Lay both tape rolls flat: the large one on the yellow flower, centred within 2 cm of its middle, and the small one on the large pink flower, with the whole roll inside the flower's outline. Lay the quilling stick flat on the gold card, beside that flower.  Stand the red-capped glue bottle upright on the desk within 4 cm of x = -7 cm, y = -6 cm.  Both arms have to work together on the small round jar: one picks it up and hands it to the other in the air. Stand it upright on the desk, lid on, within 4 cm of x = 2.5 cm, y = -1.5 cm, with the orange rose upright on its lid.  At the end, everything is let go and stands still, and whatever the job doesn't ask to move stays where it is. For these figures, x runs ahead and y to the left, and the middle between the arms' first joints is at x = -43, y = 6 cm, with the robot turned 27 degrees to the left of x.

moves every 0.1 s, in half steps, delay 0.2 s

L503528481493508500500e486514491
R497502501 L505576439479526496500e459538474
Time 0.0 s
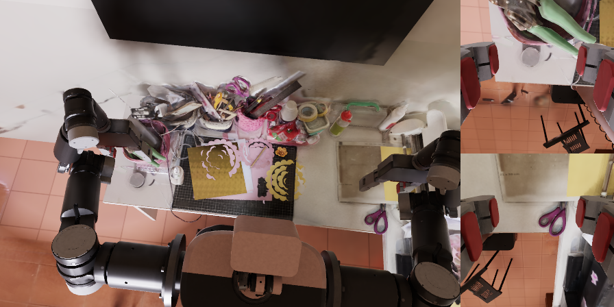C571 R636779318503600498599497487103e652726294 L424774345502600502599498490103e398723322

R497502501 L502586426474528496500e453542470
L496544457485512498500e476520482
L495510490
hold
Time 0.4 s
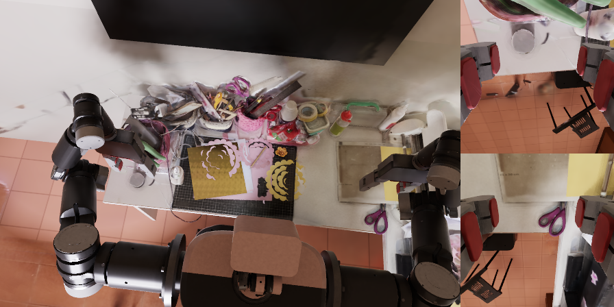C571 R636779318503600498599497487106e652726294 L426787335504599488597493477106e393727319

hold
hold
L496514502502502501500e494508494
L489550507505502503500e477524481
L477588509506504506500e461540464
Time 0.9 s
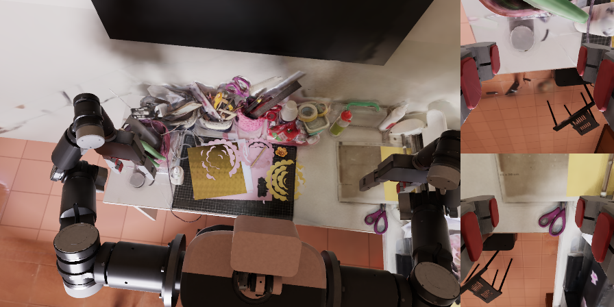C571 R636779318503600498599497487106e652726294 L426788335504599489597493476106e391730317

L469604504507508507500e453544454
L471596498507512507500e456538453
L478564493504512505500e471522467
L488526493501506503500e487508487
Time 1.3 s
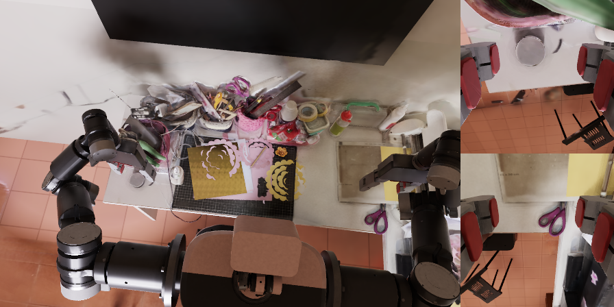C571 R636779318503600498599497487106e652726294 L421807338500600495596498471106e385735312

L495506497
hold
hold
hold
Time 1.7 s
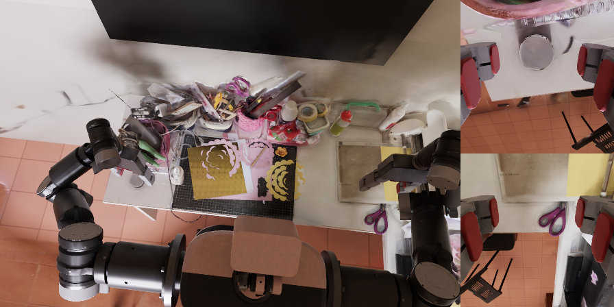C571 R636779318503600498599497487106e652726294 L420810337499600495595500468106e382738308

L498508499500500500479
L498518496500500500479
L496524495
L498524496500500500494
L498522499
L498522499500500500507
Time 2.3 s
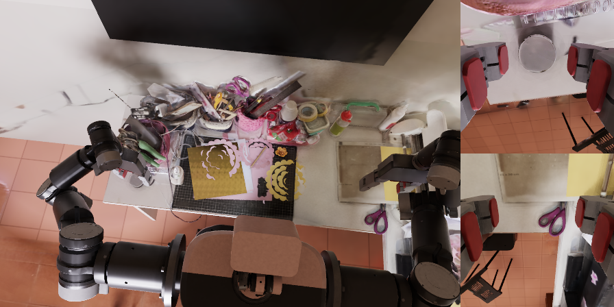C571 R636779318503600498599497487106e652726294 L419814336499600495595500468074e382740306

L498522499
L499522497
L499514497
L498508499500500500487
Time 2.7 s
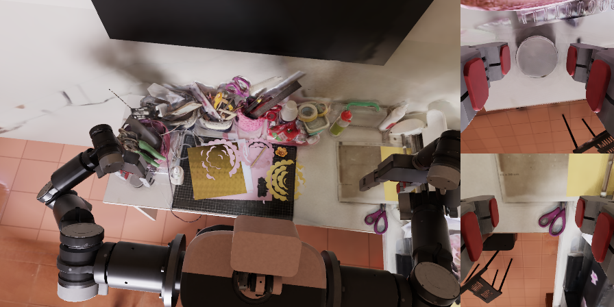C571 R636779318503600498599497487106e652726294 L419819336499600496595499468079e381742305

L498506499500500500485
L498504499499500502484
L500504500500500500487
hold
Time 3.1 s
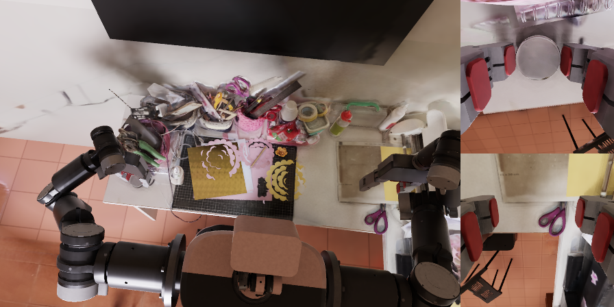C571 R636779318503600498599497487106e652726294 L419820336499600495595500468056e381743304

L500502500500500500508
hold
L500498500
hold
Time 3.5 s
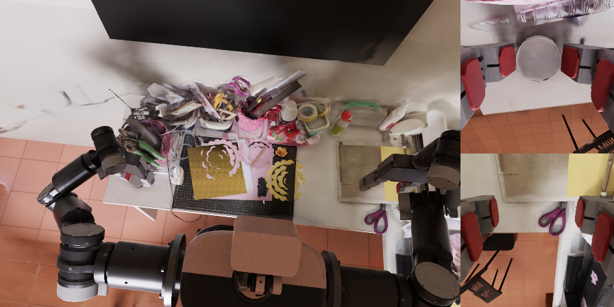C571 R636779318503600498599497487106e652726294 L419821336499600496595500469049e381743304

hold
L500494500
L500488500
L500480500
L500474500
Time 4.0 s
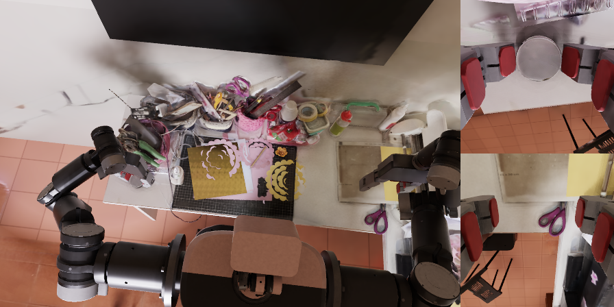C571 R636779318503600498599497487106e652726294 L419820336499600495595500468049e381742304

L501484503
L501482503e495482508
L500474500e495478511
L499482502
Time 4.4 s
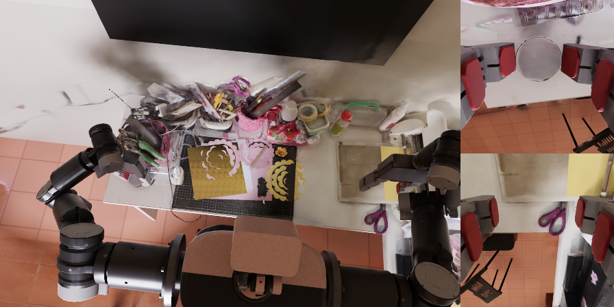C571 R636779318503600498599497487106e652726294 L419815336499600495595499468050e381740306

L501494503
L500500500
hold
hold
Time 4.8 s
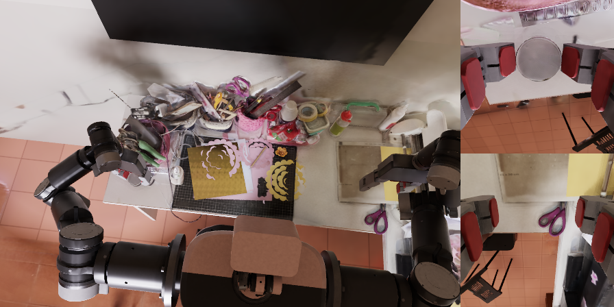C571 R636779318503600498599497487106e652726294 L419813336499600495595500468050e382738308

L516496494497502498500e509500508
L559488474488506493500e533500526
L606474451480512490500e563498547
L629454435478520491500e589488561
L628434425477528495500e608474566
L607422424480532502500e615458561
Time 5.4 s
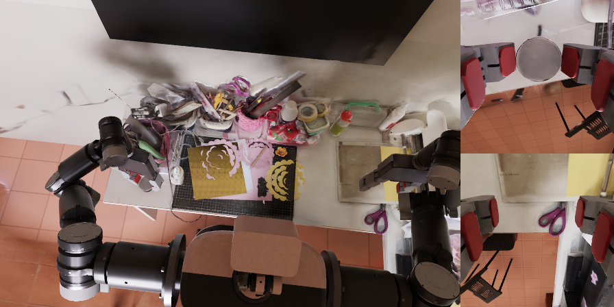C571 R636779318503600498599497487106e652726294 L438808326504598482592490461050e393736315

L575422434489532507500e607448548
L545434451495528508500e588452532
L522458473497518508500e558466517
L508484491498508503500e522484507
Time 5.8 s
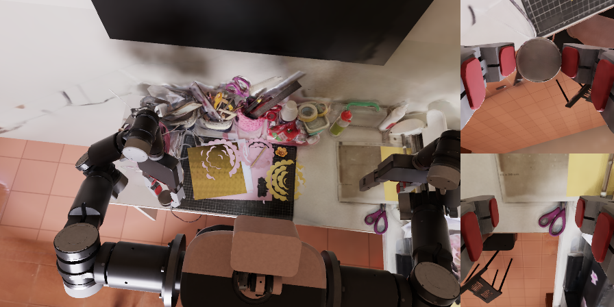C571 R636779318503600498599497487106e652726294 L454793312494596472582488444050e412729325

hold
hold
hold
hold
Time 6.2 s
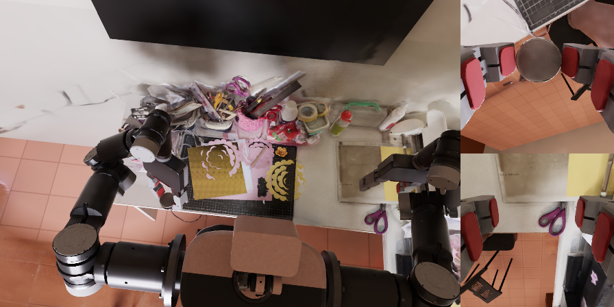C571 R636779318503600498599497487106e652726294 L455790311492595471580489441050e418726327

L510500504503498499500e504498500
L534500517503488499500e519494503
L564498533506478499500e540490504
L589496547508470498500e557484503
L604494556512466500500e571476500
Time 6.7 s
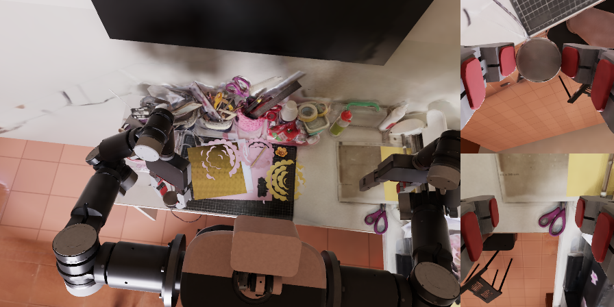C571 R636779318503600498599497487106e652726294 L462790314494596473585490448050e422724327

L607492563513462501500e579470498
L601490564515462502500e579468491
L594490562517466503500e577468487
L580490557518470505500e570468483
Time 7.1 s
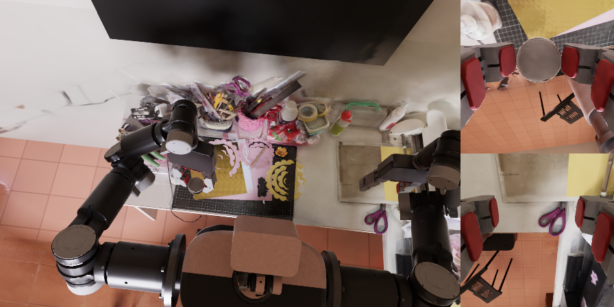C571 R636779318503600498599497487106e652726294 L484789327500598482596495473050e437719326

L561490550517474503500e558472482
L543490537512480503500e543478485
L524494522508488503500e525486490
L509498508e509496496
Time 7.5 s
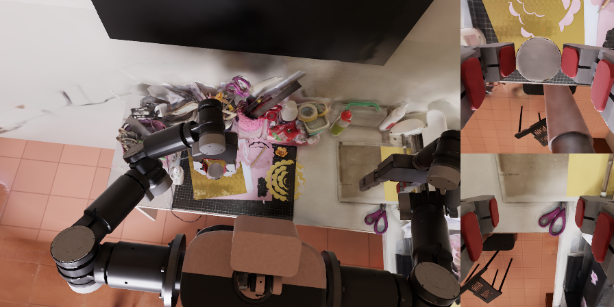C571 R636779318503600498599497487106e652726294 L497787338500600493600500492050e449714323

hold
hold
hold
hold
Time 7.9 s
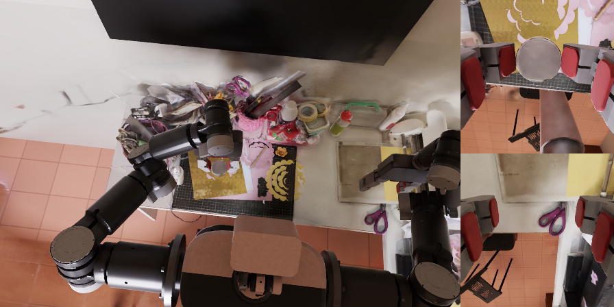C571 R636779318503600498599497487106e652726294 L499787339499600495600500494050e451712322

R492504502499502502500e498502499
R471512505500508507500e494508501
R441520510500514512500e489516502
R412528515498520518500e483520504
R387534518497528524500e479528503
R367534520493534529500e474534500
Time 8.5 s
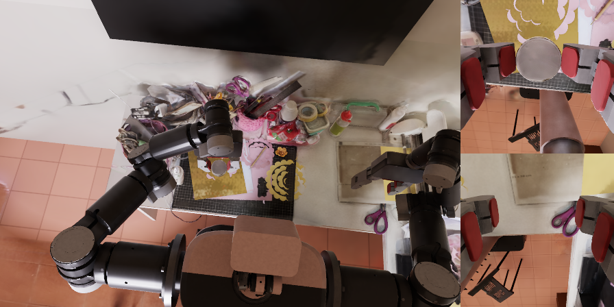C571 R624783321494600498597506477106e650729294 L499787339499600495600500494050e451712322

R351532519489538533500e469536500
R336530519486542534500e466540497
R326524520482546536500e463542495
R323514518478546538500e462544493
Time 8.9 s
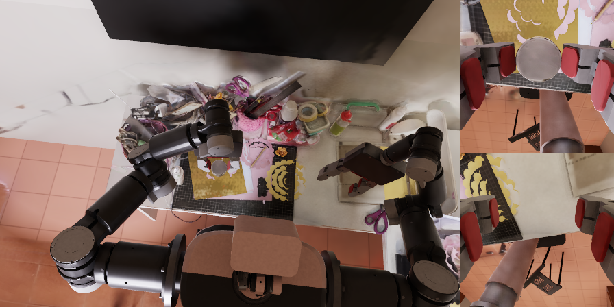C571 R593790326469595497582525448106e644736294 L499787339499600495600500494050e451712322

R324504516475548539500e460544489
R328494517471548538500e459544486
R337486518469546537500e459540486
R348480520468544536500e460538484
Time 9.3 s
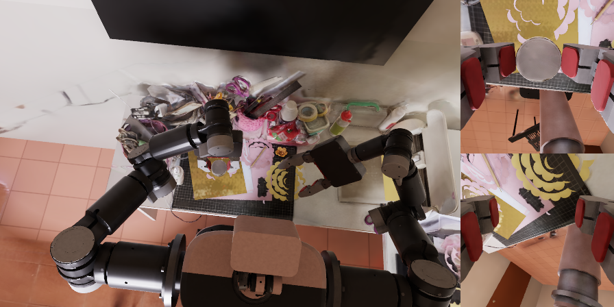C571 R555791331442581497548532418106e636745292 L499787339499600495600500494050e451712322

R361474518467540534500e461536483
R381470517468536532500e463530484
R395468516470532528500e469528482
R415472515472526525500e472522485
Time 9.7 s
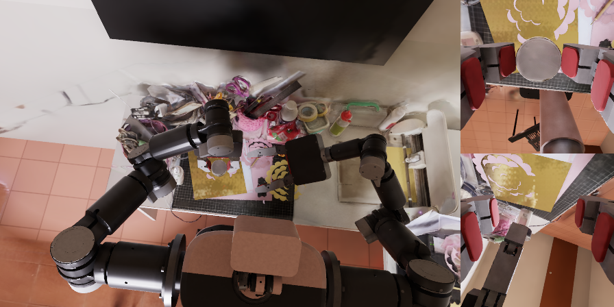C571 R525785335423563501513518402106e628752289 L499787339499600495600500494050e451712322

R433474512478520519500e477518488
R454482509484514514500e485512490
R473488505492508509500e492508495
R490496501495504504500e498504496
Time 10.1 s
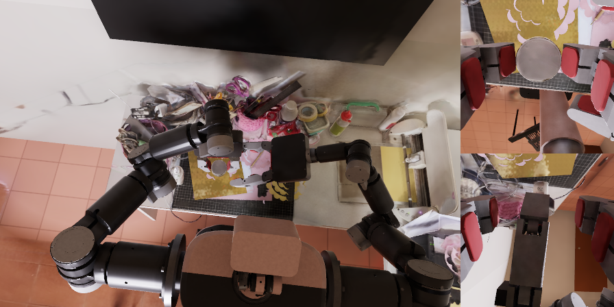C571 R510780338414551505496502400106e623756287 L499787339499600495600500494050e451712322

hold
hold
hold
hold
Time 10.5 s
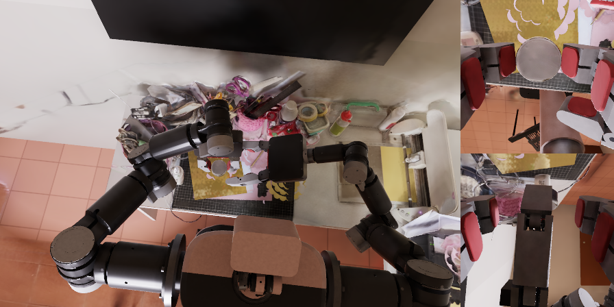C571 R509780338414550505494500400106e622756286 L499787339499600495600500494050e451712322

R490502501500500500481
R480504502500500500481
R476506501500498500494
R477506502500500500495
R478508501
R477508499
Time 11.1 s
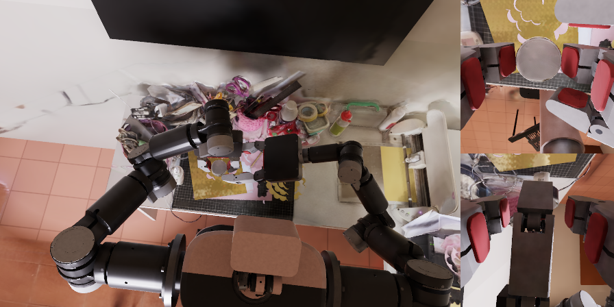C571 R505781339414550505494500400078e620756287 L499787339499600495600500494050e451712322

R478510501
R478510501
R478512501 Le505510496
R478512501 Le505510496
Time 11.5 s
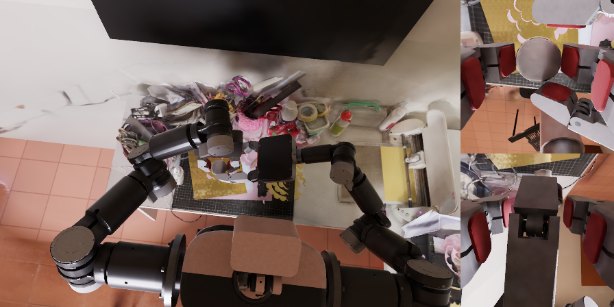C571 R500783339414550505493499400078e617756287 L499787339499600495600500494050e452712322

R486508500500498500487
R491504499500498500490
R497502501501500498491
R497500501500500500489
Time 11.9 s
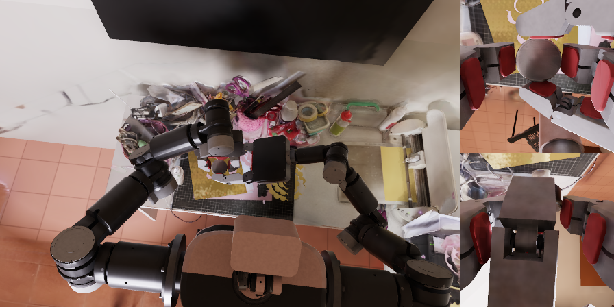C571 R497785339414550504495499400064e615756287 L499787339499600495600500494050e452713322

R497500501502500501506
hold
hold
hold
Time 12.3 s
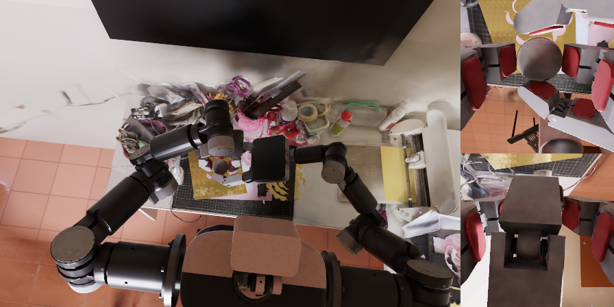C571 R496785339414550505494500400052e614756287 L499787340500600496600500494050e452713322

R500500500500500500505 L500498500500500500518
L500498500500500500518
R500500500500500500505 L500496500500500500516
L500496500500500500510
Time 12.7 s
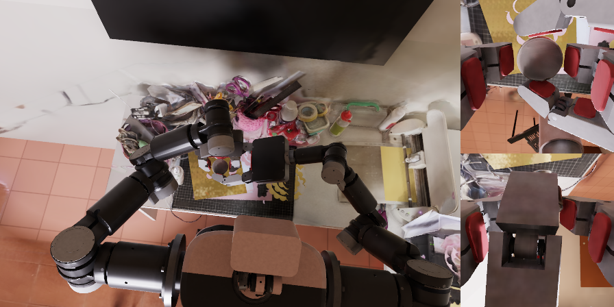C571 R496785339414551505494499400049e614756286 L499787339500600496600500494066e452713322

R500500500500500500505 L500486500500500500506
L500476500
R500498500500500500506 L499472502500500500510
L498472503500500500509
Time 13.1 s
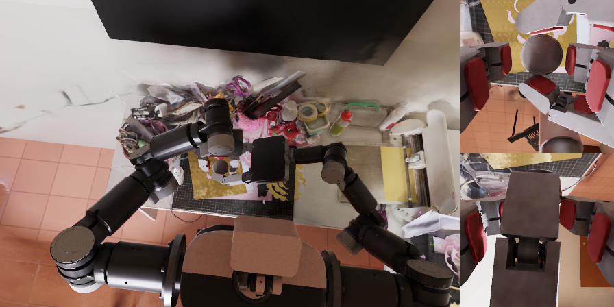C571 R496785339414551505494499400049e614756286 L499784339500600495600500494079e453711322

R500500500500500500505 L498480503
R503498499 L496482502501500498520
R507496500 L493480500501500498523
R506496502 L494480501500500500508
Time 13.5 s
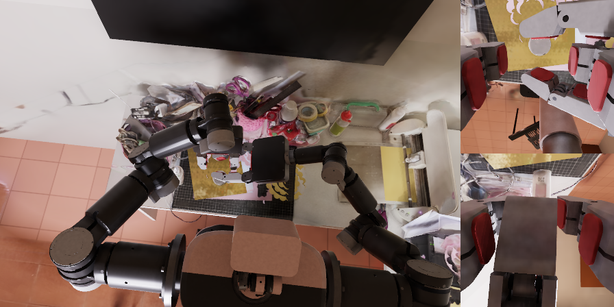C571 R496785339414550505494500400045e615756286 L499780339500600495600500494098e453707322

R509498501 L492484502
R510496499 L492484502
R510496499500500500505 L492486502
R510496499 L493488503
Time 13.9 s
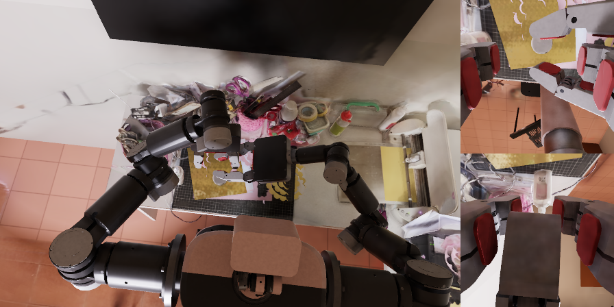C571 R498784339414550505494500400051e616756286 L497776340500600495600500494106e452706322

R510496499 L494488501
R509496501 L493488500
R509496501 L493490500
R509496501 L494492501
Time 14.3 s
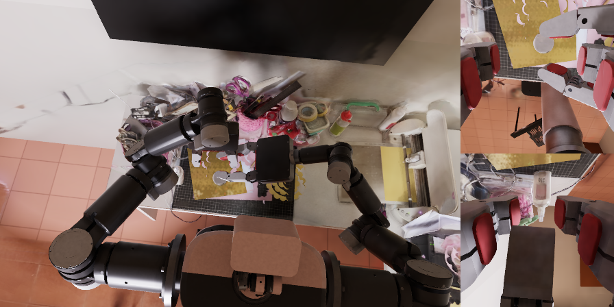C571 R500784339414550505494500400052e617757286 L495774340500600495600500494106e452704322

R509496501 L496492502
R507496500 L496494502
R506498499 L497496501
R504498500 L497494501
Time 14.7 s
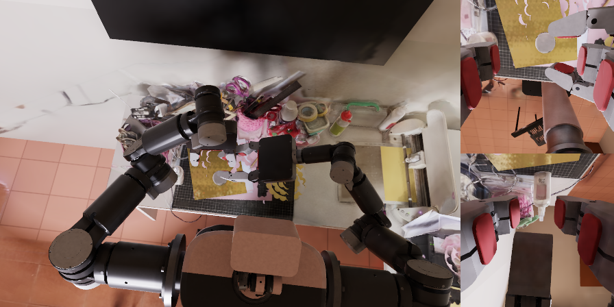C571 R502783339414550505494500400046e618756286 L494772340500600495600500494106e451704322

R504498500 L496494500
R504498500 L496496500
R504498500 L497496501
R503498499 L497496501
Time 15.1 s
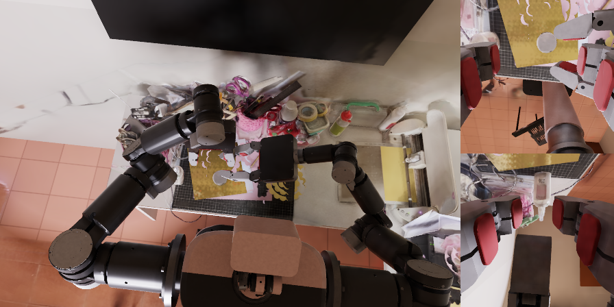C571 R503782339414550505494500400052e619756286 L493771340500600495600500494106e451703322

R503498499 L497494501
R506498499 L497494501
R506498499 L497496501
R504496500 L497496501
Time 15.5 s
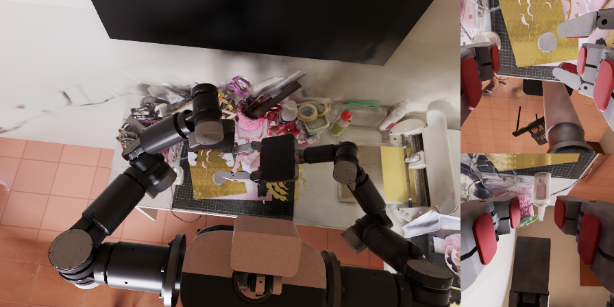C571 R504782339414550505494500400052e619756286 L493771340500600495600500494106e450703323

R504498500 L497496501
R504498500 L497496501
R503498499 L497494501
R503498499 L500496500
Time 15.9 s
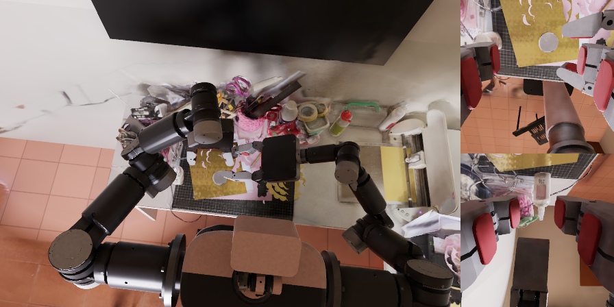C571 R505782339414550505494500400047e620756286 L492770340500600495600500494106e450702323

hold
hold
hold
hold
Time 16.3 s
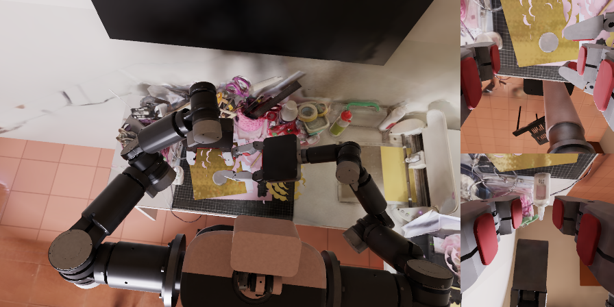C571 R505782339414550505494500400051e620756286 L492770340500600495600500494106e450702323

hold
hold
hold
hold
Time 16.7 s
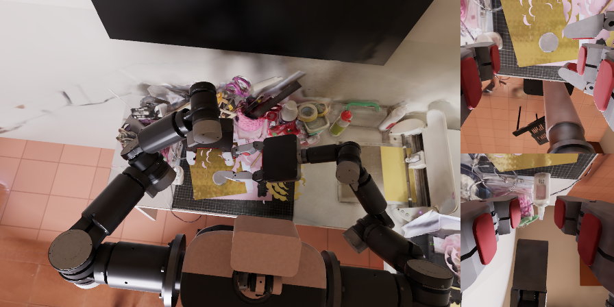C571 R505782339414550505494500400052e620756286 L492770340500600495600500494106e450702323

hold
hold
hold
hold
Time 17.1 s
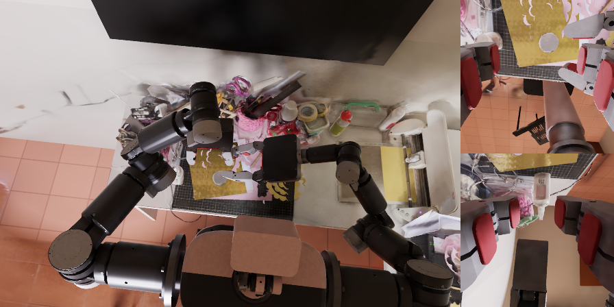C571 R505782339414550505494500400047e620756286 L492770340500600495600500494106e450702323

hold
hold
hold
hold
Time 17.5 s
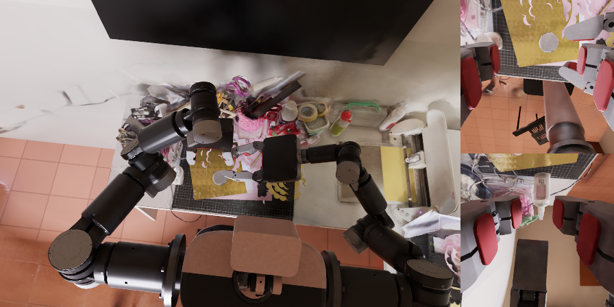C571 R505782339414550505494500400049e620756286 L492770340500600495600500494106e450702323

hold
hold
hold
hold
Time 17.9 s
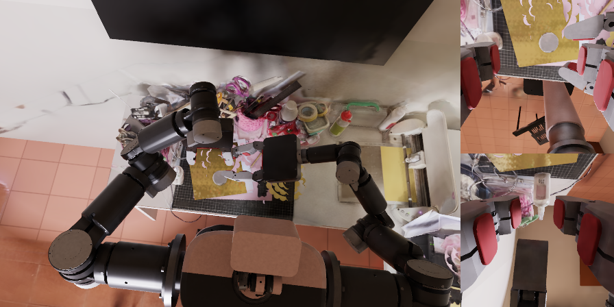C571 R505782339414550505494500400052e620756286 L492770340500600495600500494106e450702323

hold
R500500500500500500505
hold
hold
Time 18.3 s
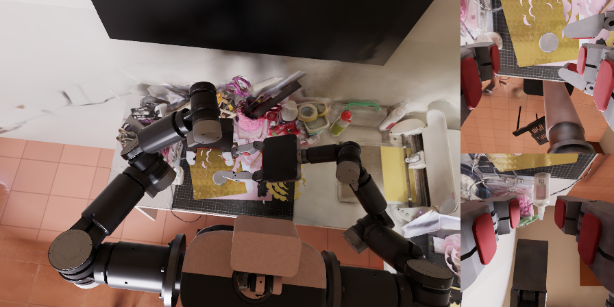C571 R505782339414550505494500400048e620756286 L492770340500600495600500494106e450702323

R500500500500500500505
hold
hold
R500500500500500500505
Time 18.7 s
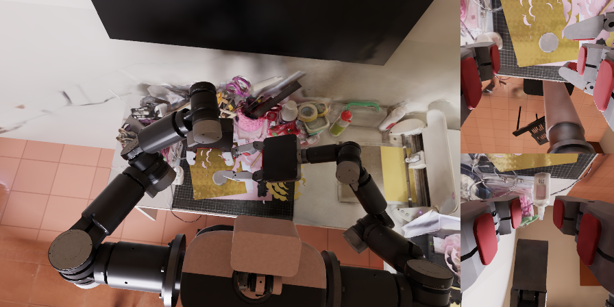C571 R505781339414550505494500400047e620756286 L492770340500600495600500494106e450702323

hold
hold
R500500500500500500506
hold
